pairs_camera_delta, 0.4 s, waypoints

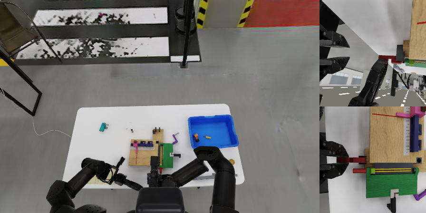R -25 442 1221, 3 25 97, 100 2 -4, 14. L -119 504 1189, 88 46 11, 35 -47 -81, 22. Camera 1339, -2 -49 -87

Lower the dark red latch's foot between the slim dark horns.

R: position x=+0 y=+6 z=+10 rotation rx=+0.0 ry=+0.2 rz=-0.1 grip=-14 | L: position x=+0 y=+0 z=+0 rotation rx=-0.1 ry=+0.0 rz=+0.0 grip=+1
